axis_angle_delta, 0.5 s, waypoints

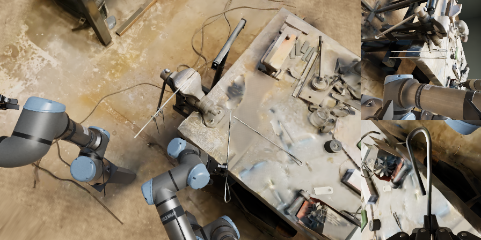R 340 -246 252, 15 -71 -68, -44 57 -69, 6. L 91 613 390, 48 -72 -50, 23 -45 86, 88. Camera 195 -110 1311, 22 15 -96, 56 -83 0

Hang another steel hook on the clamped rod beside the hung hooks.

right position: -5.3 8.0 4.9; rotation: -0.50 0.24 0.83 50.2; gripper: 0.0
left position: 0.0 0.0 0.0; rotation: -0.70 -0.39 -0.59 0.1
